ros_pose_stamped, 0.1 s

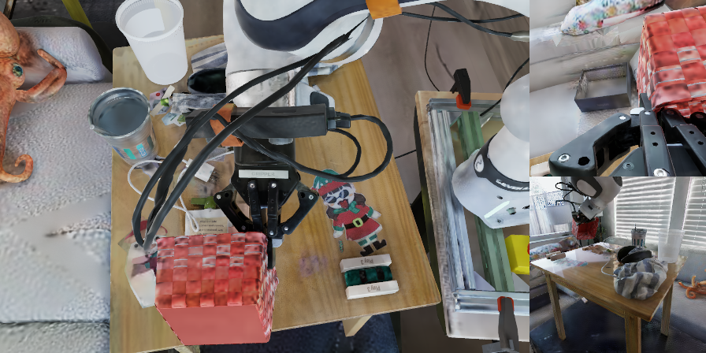R 461 274 160, -7 86 -51, 98 -3 -19, 4. Camera 452 415 660, 3 -45 -89, -100 -5 -1
pose: {position: {x: 0.4606, y: 0.2745, z: 0.1604}, orientation: {x: -0.656, y: -0.570, z: -0.295, w: 0.397}}
gripper: {position: 0.0036}

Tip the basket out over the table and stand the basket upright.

pose: {position: {x: 0.4361, y: 0.2574, z: 0.1669}, orientation: {x: -0.690, y: -0.618, z: -0.236, w: 0.293}}
gripper: {position: 0.0000}
